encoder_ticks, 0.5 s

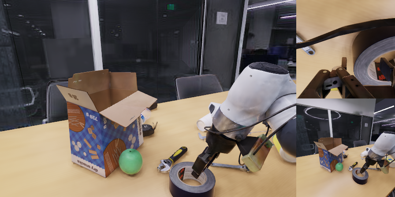R joints -109 9 109 -162 -58 180 35, 414 119 42, 34 15 -93, -38 92 1, 60. Camera 62 437 408, 88 -37 -29, -40 -92 -2
813,2146,3290,203,1388,4096,2442,60

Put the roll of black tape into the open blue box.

835,2133,3272,207,1409,4101,2429,60
